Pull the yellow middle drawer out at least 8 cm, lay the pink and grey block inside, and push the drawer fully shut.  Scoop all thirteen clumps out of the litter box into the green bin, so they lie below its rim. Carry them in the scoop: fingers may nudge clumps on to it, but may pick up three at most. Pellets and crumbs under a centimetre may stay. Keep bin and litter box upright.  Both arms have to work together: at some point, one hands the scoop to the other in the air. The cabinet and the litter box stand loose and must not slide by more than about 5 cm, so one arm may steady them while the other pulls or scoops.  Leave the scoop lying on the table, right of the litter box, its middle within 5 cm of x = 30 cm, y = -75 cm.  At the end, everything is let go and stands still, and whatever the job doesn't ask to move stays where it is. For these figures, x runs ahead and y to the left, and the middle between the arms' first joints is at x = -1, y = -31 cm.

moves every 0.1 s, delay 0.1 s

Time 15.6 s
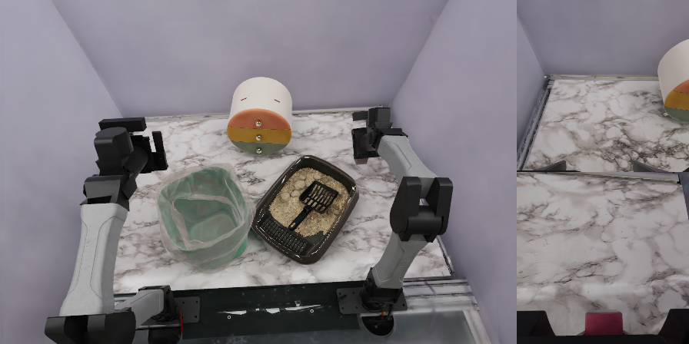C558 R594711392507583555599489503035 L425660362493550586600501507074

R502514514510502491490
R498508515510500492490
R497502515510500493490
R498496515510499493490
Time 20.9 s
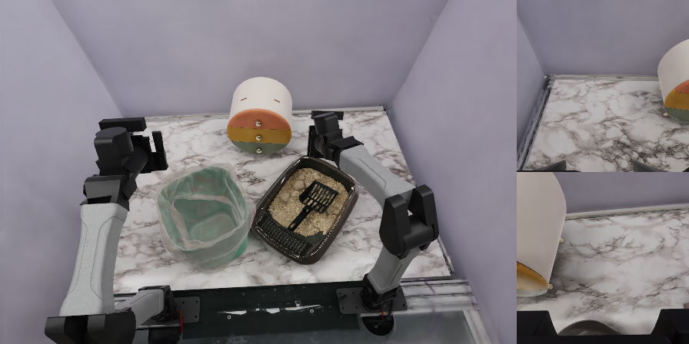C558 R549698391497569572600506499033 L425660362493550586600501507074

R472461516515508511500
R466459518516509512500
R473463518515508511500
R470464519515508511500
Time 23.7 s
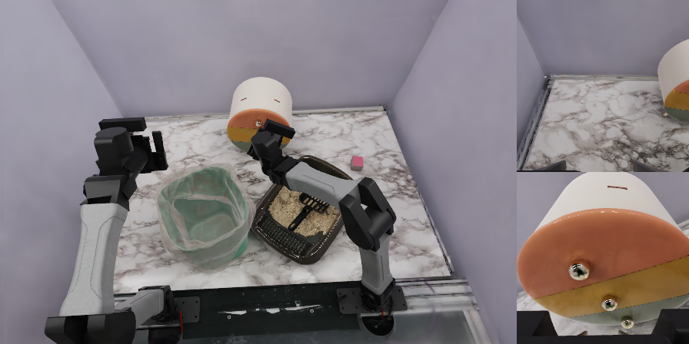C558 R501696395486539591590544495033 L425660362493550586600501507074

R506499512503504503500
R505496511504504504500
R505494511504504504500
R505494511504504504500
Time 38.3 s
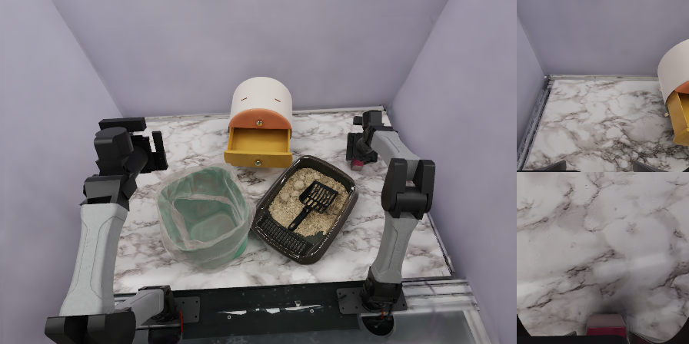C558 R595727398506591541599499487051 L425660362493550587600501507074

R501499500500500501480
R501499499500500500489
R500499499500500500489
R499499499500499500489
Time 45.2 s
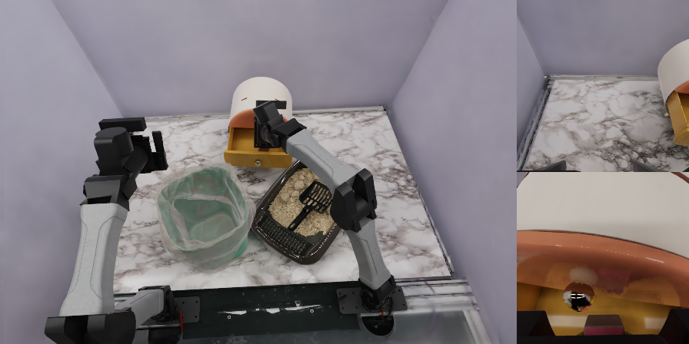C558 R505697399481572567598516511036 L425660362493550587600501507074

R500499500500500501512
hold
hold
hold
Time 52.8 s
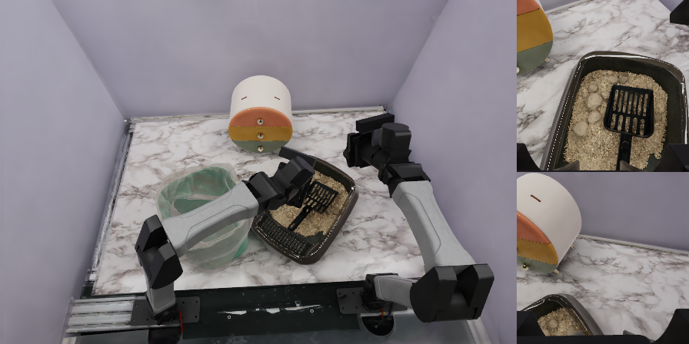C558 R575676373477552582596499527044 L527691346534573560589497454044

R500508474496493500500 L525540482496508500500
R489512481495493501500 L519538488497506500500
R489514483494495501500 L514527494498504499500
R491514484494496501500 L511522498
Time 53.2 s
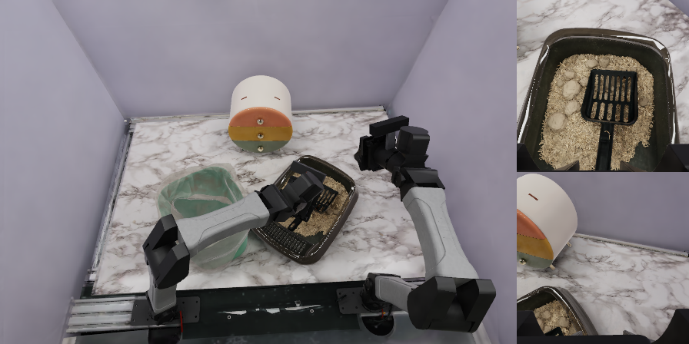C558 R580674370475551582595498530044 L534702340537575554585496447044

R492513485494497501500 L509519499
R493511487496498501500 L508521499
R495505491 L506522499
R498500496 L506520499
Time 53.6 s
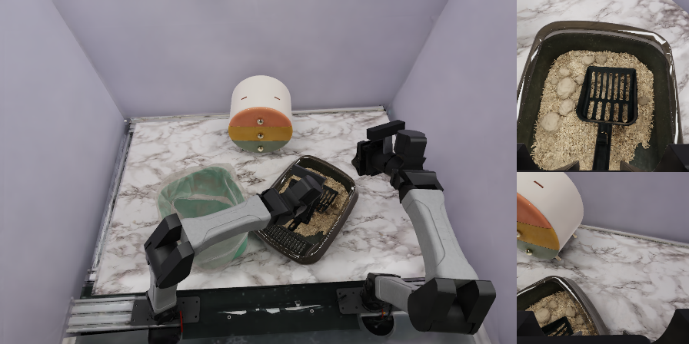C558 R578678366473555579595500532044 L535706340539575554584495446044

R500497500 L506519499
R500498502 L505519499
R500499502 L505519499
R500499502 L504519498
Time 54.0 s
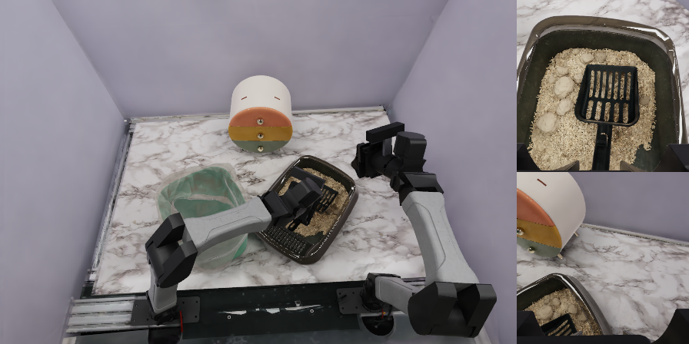C558 R578678365473555579595500533044 L535708340539574554584495446044

R500499502 L504516498
R501499502 L503513498
R501499502 L504511498
R501499502 L503511498
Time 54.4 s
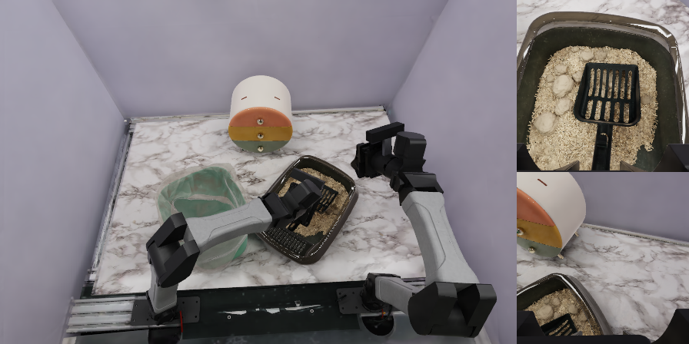C558 R577678365472555579594500533044 L535710340539574554584495446044

R501499502 L503511497
R501499502 L502512497
L502511497
L501508498
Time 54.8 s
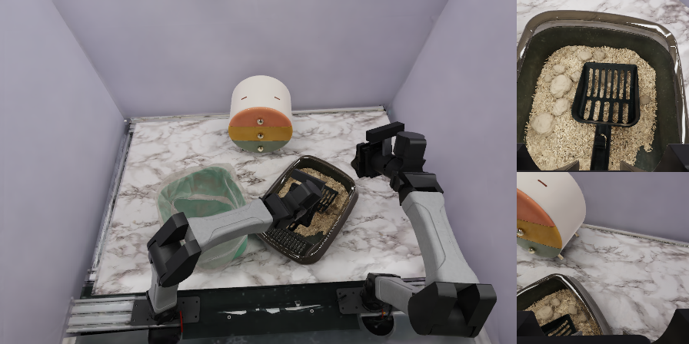C558 R577677365472555579594500533044 L536711340540574554584495446044

L501503500
hold
L500498501
hold
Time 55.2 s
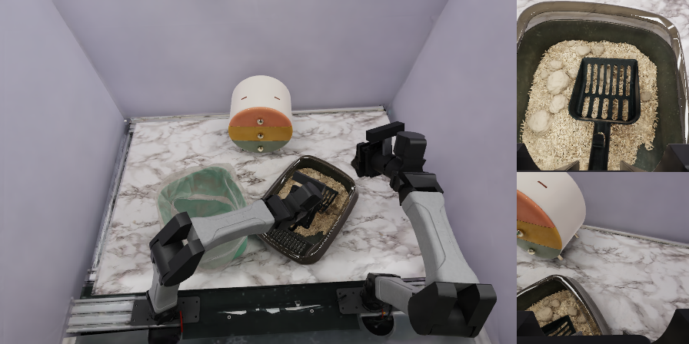C558 R577677366473554579594500533044 L536713340539575553584495446044

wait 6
L504505506
L510512511499500501500
L513516513
L514516515
L512511515
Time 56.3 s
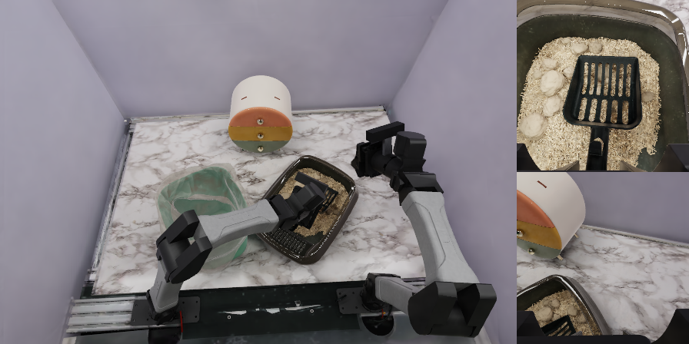C558 R577677366473554579595500533044 L538718341538577552583496445044

L513505515
L513498512502500497500
L511496509502500497500
L508494507
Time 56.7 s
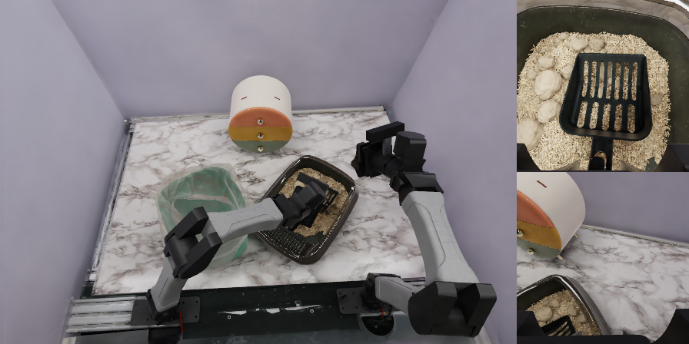C558 R577677366473554579595500533044 L539722343537577551583496445044

L508494506
L507494506501499498460
L507495506501499498460
L505496505501499499469
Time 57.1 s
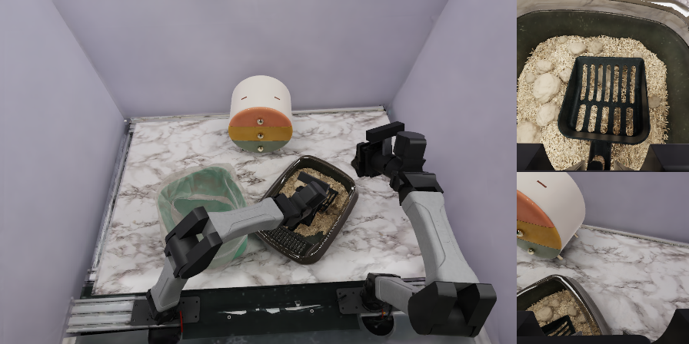C558 R577677366473554579595500533044 L541721344538576552583496445026

L501499503500499500480
L499501502500499500481
L499501501500499500481
hold
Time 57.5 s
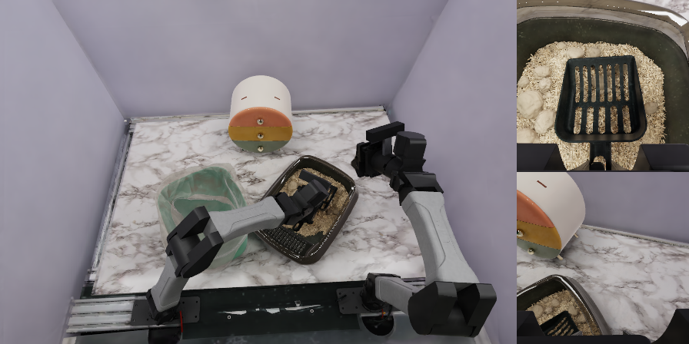C558 R577677366473554579595500533044 L542720345539576552583495445020

hold
L499492500
L499484500
R493503487502500501500 L499471500501497500490
R485507474504500501500 L498461500501493500490
R480509464506500502500 L496457499502491501490
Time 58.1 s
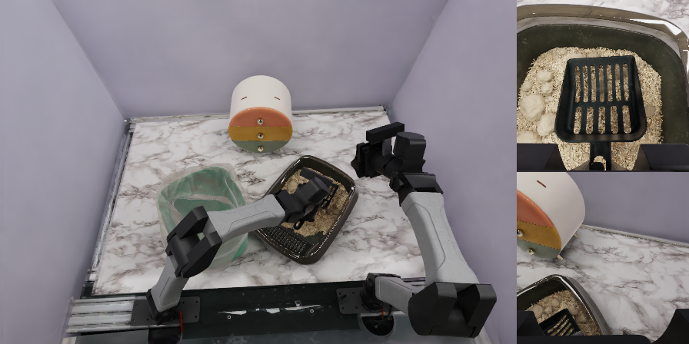C558 R577678364473554579595500532044 L542716346539575553584495446020

R478506461508500502500 L491457496502488502490
R480502465510502502500 L487459491502488503490
R482504468510503502500 L484462487501487503490
R481506468509504503500 L477463481501486503490
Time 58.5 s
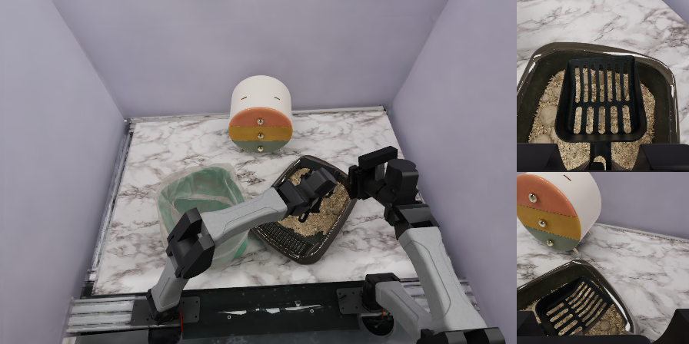C558 R569682351470548582594500535044 L543704347534573559589496454020

R482507469509505503500 L470462477502484502490
R483507470508506503500 L466460474503483502490
R486507474508508503500 L460457475504480501490
R488506477507510503500 L456456478506476500490
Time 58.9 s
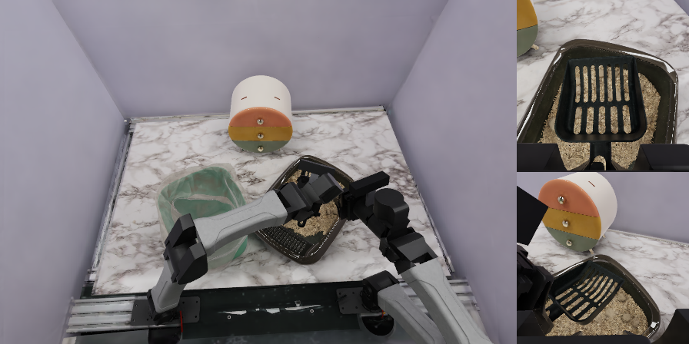C558 R560684338466540585593499537044 L537697341523574564594499466020

R498505488505511503500 L463466486505481499490
R499504489505512503500 L463479503506480499490
R499506489505514502500 L464491517506478500490
R490506485506511502500 L464503528506477500490
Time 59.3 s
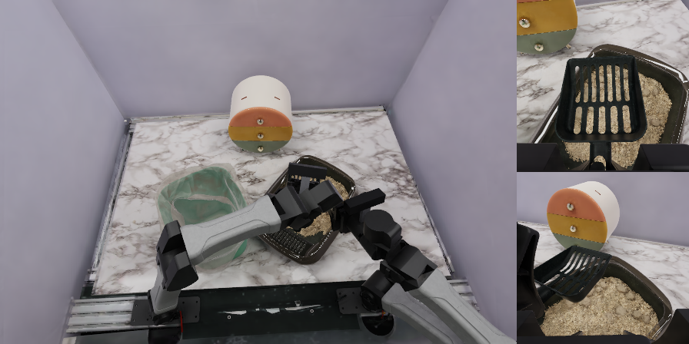C558 R555685331468533589594499534044 L529689337512570570599500484020

R492504488506513503500 L464511535506477501490
R499501494506516503500 L469515533505481502490
R497501494507517504500 L481509520504488501490
R491502492508516504500 L491506508503494501490
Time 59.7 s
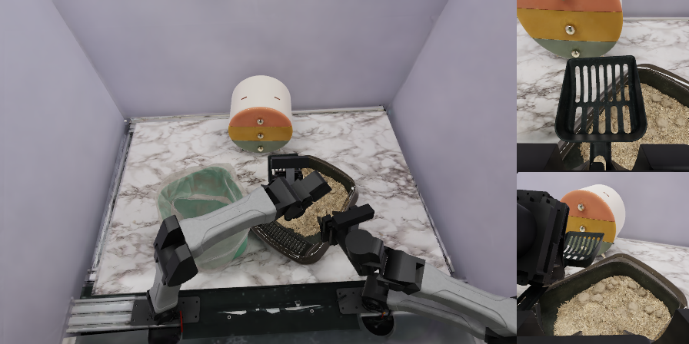C558 R549687325471529591595499531044 L519691347496567574600501505020

R483502490509517505500 L497505501502497501490
R480500490509518505500 L499504499
R477496492509518507500 L499504498
R476487494510516510500 L499504498
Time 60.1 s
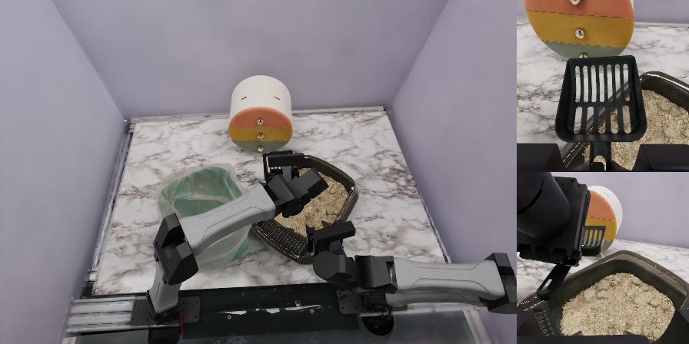C558 R540691320480525595597493522044 L517691349493566575600500509020

R476485495509514511500 L499504498
R479486496508511510500 L499503499
R487490498506508508500
R492493499504505506500
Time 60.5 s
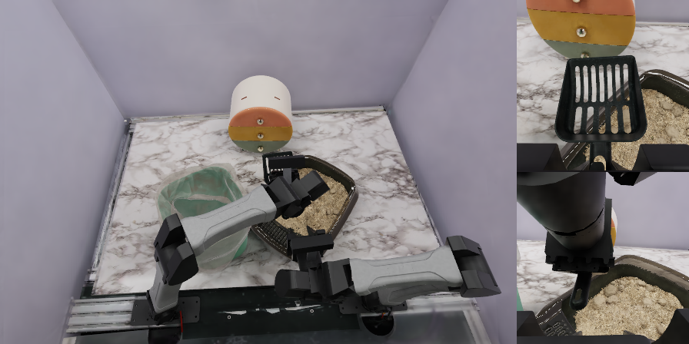C558 R529690317490518598599497511044 L517692349492565575600502509020

R494493500503503504500
R489492500502501503500
R488492499
R489493499
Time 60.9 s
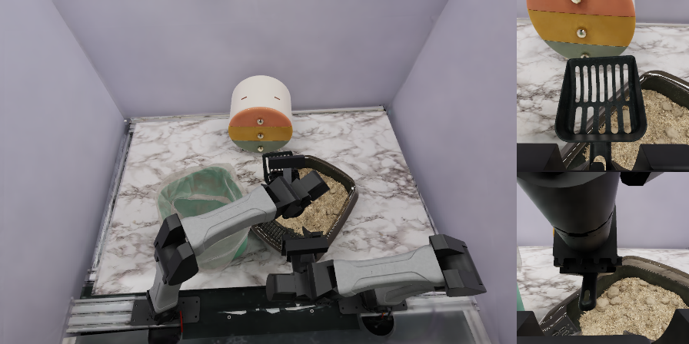C558 R527690317493516598600499507044 L517692349492565575600501509020

R488493499
R488493499
R488493499
R490493499
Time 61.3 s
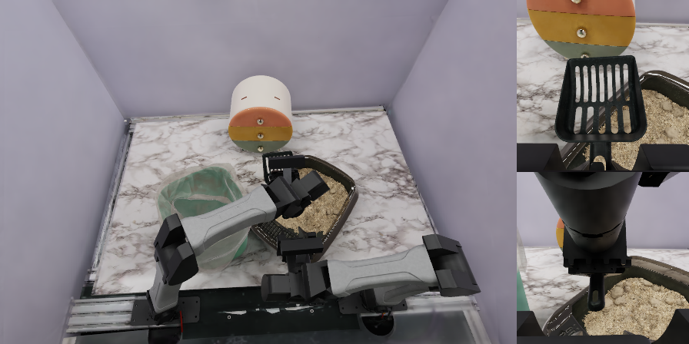C558 R524690317493516598600499507044 L517692349492565575600501509020

R494494499
R496494499
R497494499
R497494500
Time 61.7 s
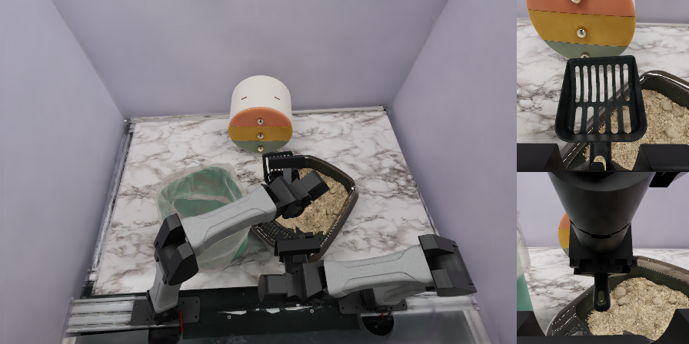C558 R522690317493516598600500507044 L517692349492565575600501509020

R498494500
R498494500
R499495500
R499497500
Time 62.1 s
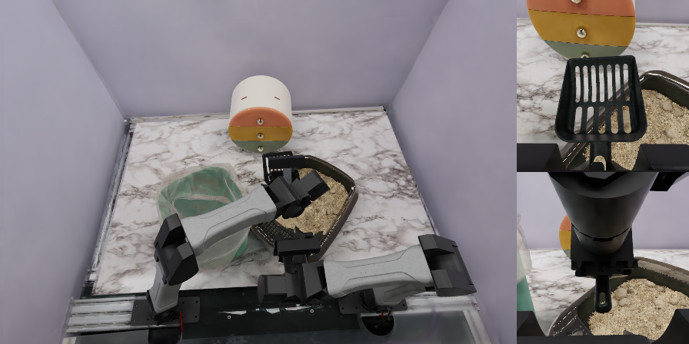C558 R522689316493515599600501507044 L517692349492565575600501509020

hold
hold
hold
R500499510501500498500
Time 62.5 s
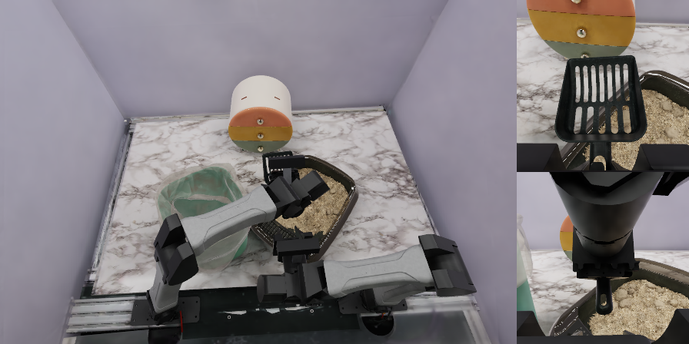C558 R522688316493515599600501507044 L517692349492565575600501509020

R500499520502500495500
R501499527503500494500
R498499530502499493500
R492499525501497495500
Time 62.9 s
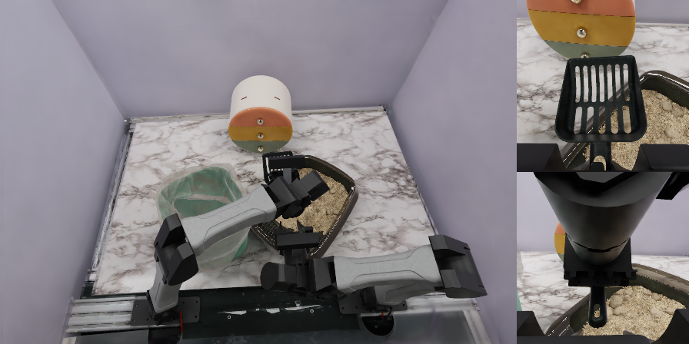C558 R524688322496512599600496505044 L517692349492565575600501509020

R489499521500495497500
R490500518500495498500
R492504517499495498500
R494507512499495498500
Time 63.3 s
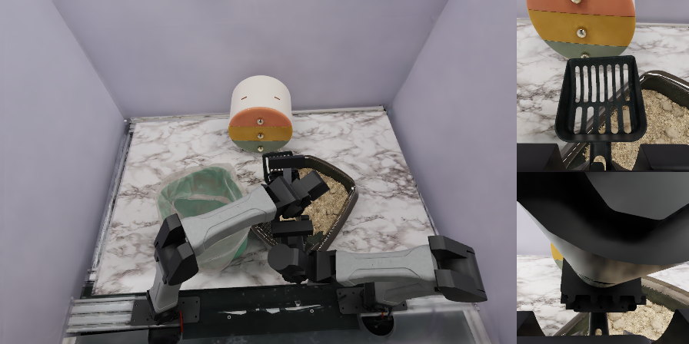C558 R522686329496511599600494505044 L517692349492565575600501509020

R495511506499496497500
R496512502498496497500
R497513501498497497500
R499512501498497497460
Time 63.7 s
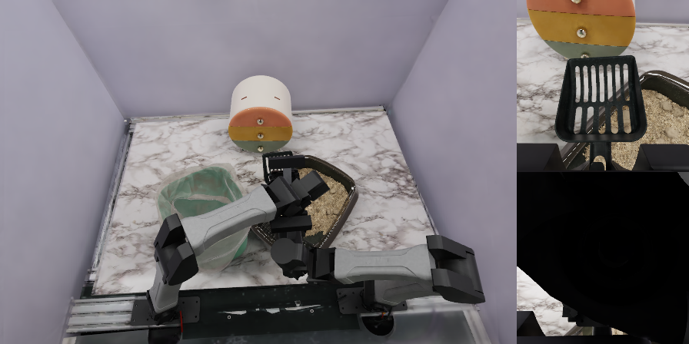C558 R521685331495510599600495506044 L517692349492565575600501509020

R499512501498497497460
R500511501498498497471
R500509501499498497484
R501509501499499497484
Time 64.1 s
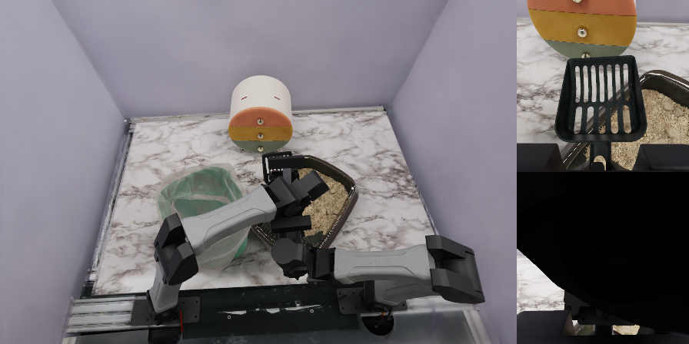C558 R520686331493511599600495507017 L517692349492565575600502510020

R502508500499499497484 L502498499
R502507500499500497490 L502497499
R502506500499500497490 L502496498
R502506500499500497490 L502496499500500499527
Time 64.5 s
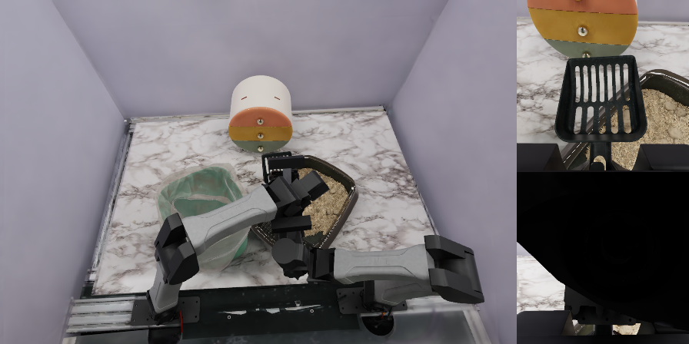C558 R520687331493511599600495508017 L516693349491565575599502510020

R502505500499500497490 L502496499500500499527
R502505500499500497490 L501496499500501499525
R500496499 L500497499500500499505
R497487499502501506490
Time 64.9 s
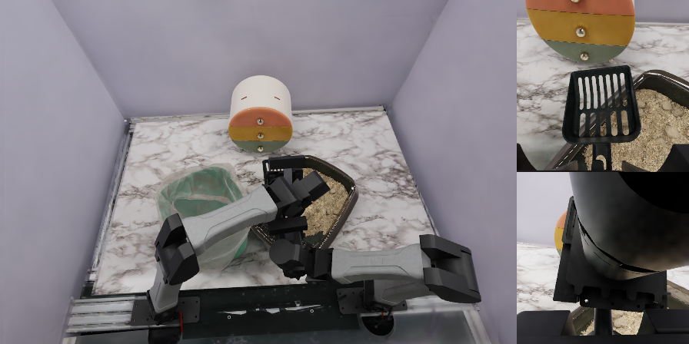C558 R521692331493514599599486509017 L517692349492565575600502509048

R496486500502501507490
R497486500502501507490
R497486500502501507490
R497487500502501506490 L498485496
R497489501502501505490 L497470492
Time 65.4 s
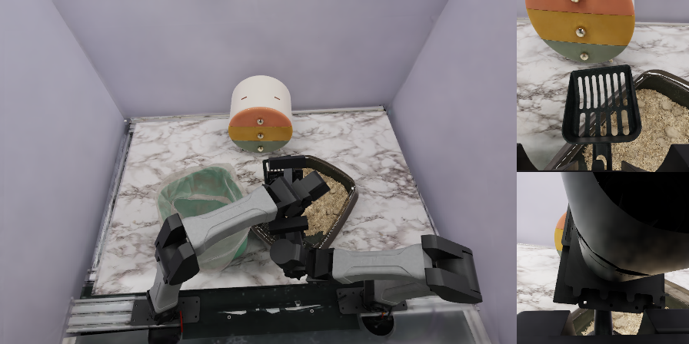C558 R521691331492513599599488509017 L517692349492565575600502509047

R498493500501501503490 L497467492
R500498500 L491466493501502501500
L481471494501502504500
L474467496502503505500
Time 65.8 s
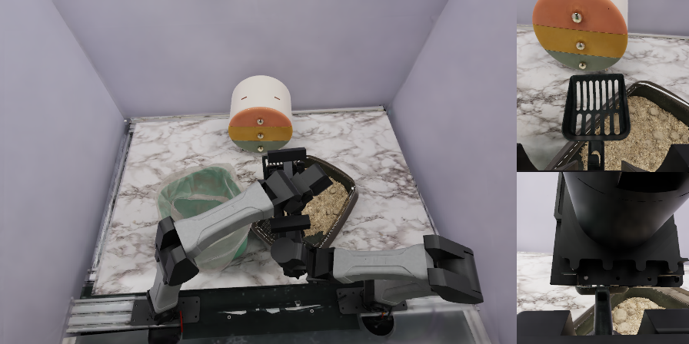C558 R521688332493512599599493508017 L518681347495564576600498509047

L479470498502503503500
R503500497498500499490 L477466500503503502500
R505498495497500499490 L473466502503502503500
R507497494495500499490 L469465503503502504500
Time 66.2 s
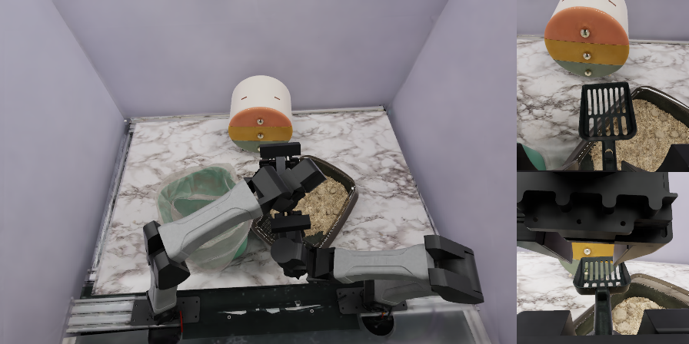C558 R521688331493512599599493508017 L512672346497563578600498506047

R506499495496500499490 L476475502503502504500
R508502495495500497490 L470479502503501504500
R509505493494500496490 L464483502502500504500
R509504492493500496490 L458486503501499505500
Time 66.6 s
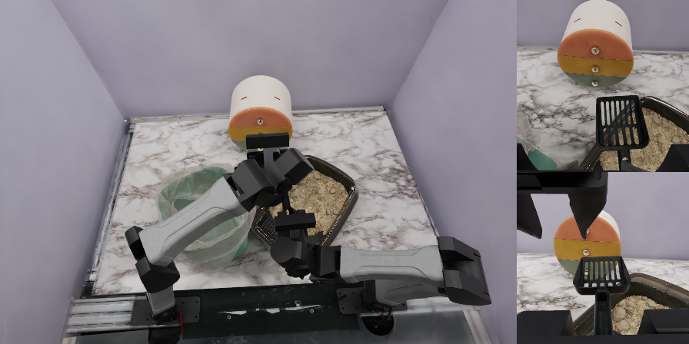C558 R522685330493515599600496507017 L505662346498560580600497505047

R509502492493500497490 L454491503501498504500
R510503492492499497490 L454497502500498504500
R511505491492499496490 L454502502500498504500
R509507493493499496490 L469502504500499503500
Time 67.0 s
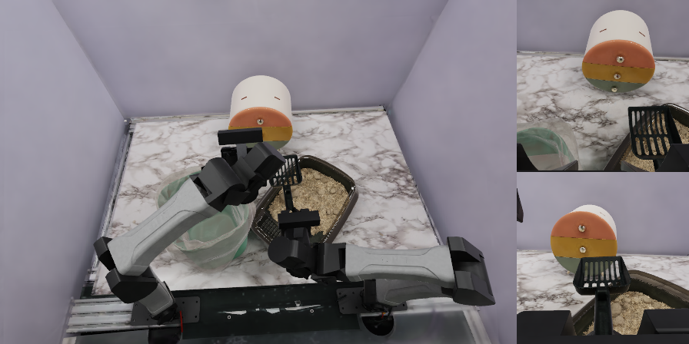C558 R525683328494520598600497506017 L489658345494559580600499509047

R509506492492498496490 L472501505501499502500
R510505491490498497490 L470501505501498502500
R512502489489498498490 L462502505501497502500
R510502490491499498490 L469500505
